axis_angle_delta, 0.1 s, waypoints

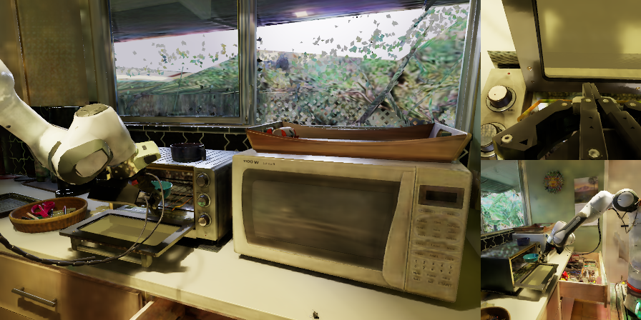R 649 4 136, 52 7 -85, -14 99 -1, 1. Camera 52 -625 438, 85 49 -19, 50 -87 -1

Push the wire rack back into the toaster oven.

position: 5.3 1.0 -0.5; rotation: 0.39 -0.58 -0.72 2.0; gripper: 0.0
